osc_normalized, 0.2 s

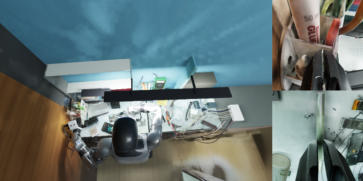R 228 -12 14, 1 0 -100, -15 99 0, 7. L 204 391 101, 91 17 -38, 19 -98 2, 2. Camera -25 -38 1046, 42 -2 -91, -6 -100 -1

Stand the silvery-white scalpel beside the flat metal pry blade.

[-0.015, -0.012, 0.118, -0.002, 0.021, -0.031, 1.00, -0.001, 0.002, -0.003, -0.003, 0.006, -0.001, 0.59]
